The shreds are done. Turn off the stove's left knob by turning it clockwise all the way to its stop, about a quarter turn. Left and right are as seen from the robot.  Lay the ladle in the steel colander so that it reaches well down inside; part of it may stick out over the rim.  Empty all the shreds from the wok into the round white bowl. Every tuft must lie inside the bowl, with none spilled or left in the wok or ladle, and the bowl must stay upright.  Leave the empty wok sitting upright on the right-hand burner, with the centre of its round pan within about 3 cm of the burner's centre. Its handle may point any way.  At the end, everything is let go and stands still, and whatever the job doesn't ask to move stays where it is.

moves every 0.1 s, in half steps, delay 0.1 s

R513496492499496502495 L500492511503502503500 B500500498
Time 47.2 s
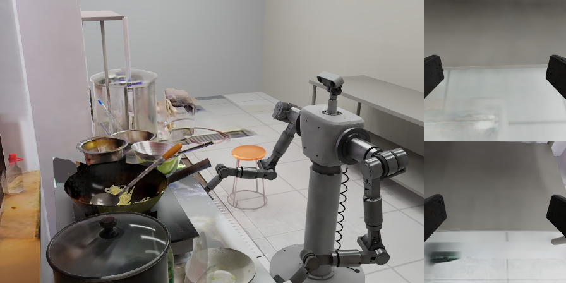C520 R459812803429566477466496594094e588772852 L548829608432570477468500595094e679774647 E500528

R522486485497492503495 L501478515504502506500
R550480465494486504493 L506460538508506513493
R573472449493480508494 L509444558512508519493
R592468437490474509493 L514432575517510523494
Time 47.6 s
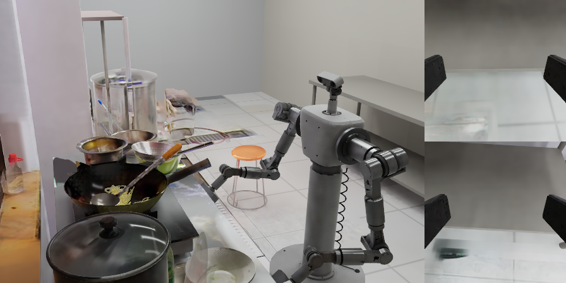C520 R468810797429564469459499591085e594773856 L548823615426565483471492595089e684774648 E500528

R605464431490470511494 L516422588520512526495
R610464428490468511493 L519420591520512526494
R610464428490468509494 L518418593520512528495
R610464428490470509493 L515430579517510523500
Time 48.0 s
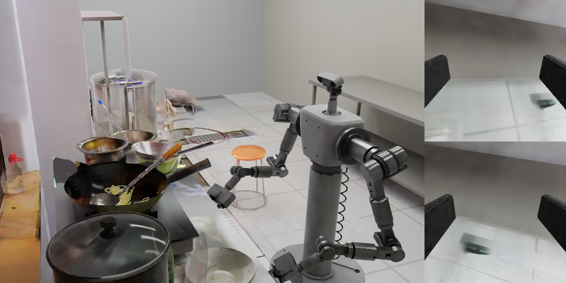C520 R491802780434555448439501579076e607772866 L551806635414550499482472594082e697772649 E500528

R611464426490470511494 L513442566515510518500
R611464426488468511492 L508458545510506514500e530488468
R611464426488468509494 L506476525503504510500
R598468437490474509500 L504486512
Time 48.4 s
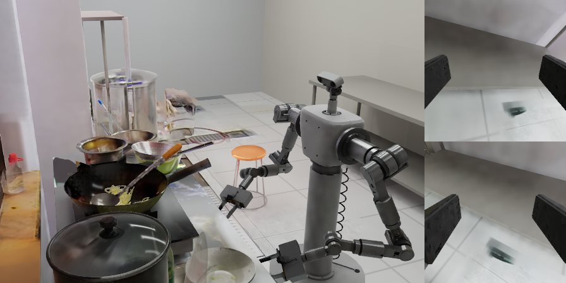C520 R516794763445545429422502562065e614770875 L553795647408538508491460591081e705770648 E500528

R585472445493476508500 L502494501e504496476
R558482463496482505500 L499496497
R533488478496490505500 L499496497
R514492490
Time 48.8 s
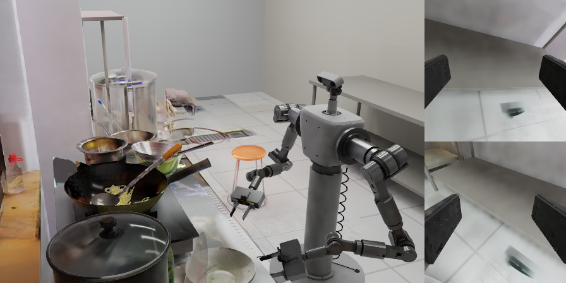C520 R533790753455538419413501549065e615769880 L554794648408537509493460591081e707770645 E500528

L498496499
R497498503
R497498503
hold
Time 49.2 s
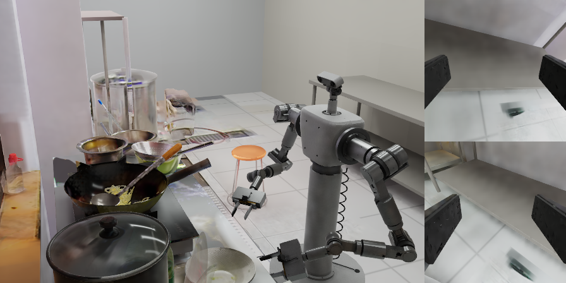C520 R534789752456538419412501548065e615768881 L554794648408537509493460591081e707769645 E500528

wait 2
R500486500e498486499 L500486500e499486496
R500472500e499472497 L500472500e499472496
R500464500e501466498 L501464498e500464500
R500464500e500464500 L500464500e500464500
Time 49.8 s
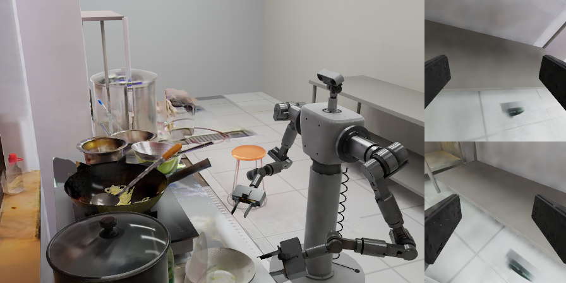C520 R534786752456537419412500548065e615765881 L554791648408538509493461592081e707766644 E500528

R500466500e498464499 L500466500e500464500
R500466500e500466500 L500466500e500466500
R500464500e501466498 L500464500e500466500
R500464500e500464500 L500464500e500464500
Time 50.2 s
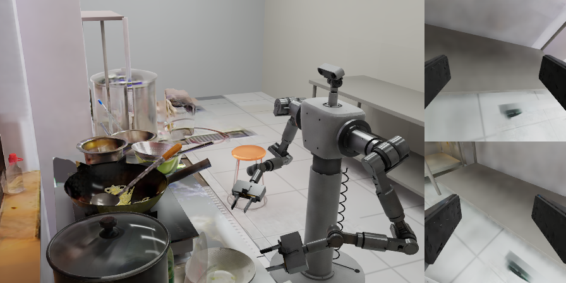C520 R534779752455537419412500548065e615759881 L554785648408538509493461592081e707760644 E500528

R500466500e498464499 L500466500e500464500
R500466500e498466499 L500464500e500464500
R500464500e501466498 L500464500e500464500
R500464500e501464498 L500466500e500464500
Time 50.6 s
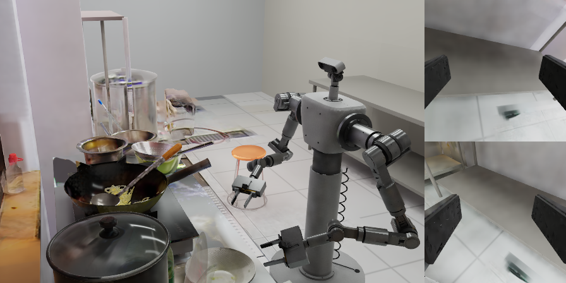C520 R534771752456537419412500548065e615751881 L554777648408538509493461592081e707752644 E500528

R501466498e498464499 L500466500e500464500
R501466498e498466499 L500464500e500466500
R500464500e500466500 L500464500e500466500
R500464500e500464500 L500466500e500464500
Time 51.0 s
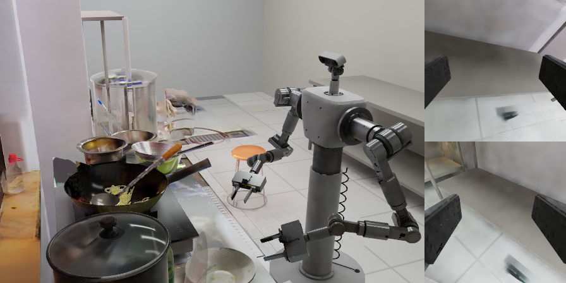C520 R534764752455537419412500548065e615744881 L554770648408538509493461592081e707745644 E500528

R500464500e500464500 L500464500e500464500
R500466500e500464500 L500464500e500464500
R500466500e500466500 L500466500e500464500
R500464500e500466500 L500466500e500466500
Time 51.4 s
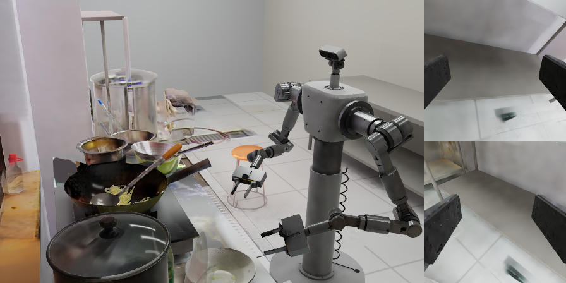C520 R534757752455537419412500548065e615737881 L554763648408537509493461592081e707738644 E500528

R500464500e500466500 L500464500e500466500
R500466500e500464500 L500464500e500464500
R500466500e500464500 L500464500e500464500
R500464500e500464500 L500464500e500464500
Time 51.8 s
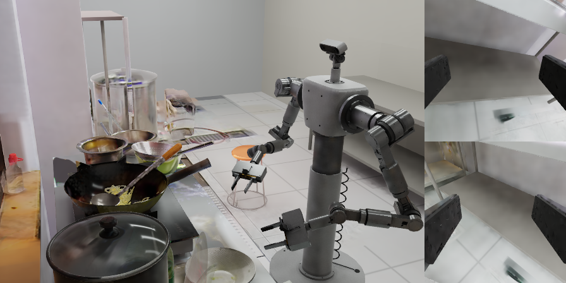C520 R534750752455537419412500548065e615730881 L554756648408537509493461592081e707731644 E500528

R500464500e500466500 L500466500e500466500
R500466500e500466500 L500466500e500466500
R500466500e500464500 L500464500e500464500
R502464501e500464500 L500464500e500464500
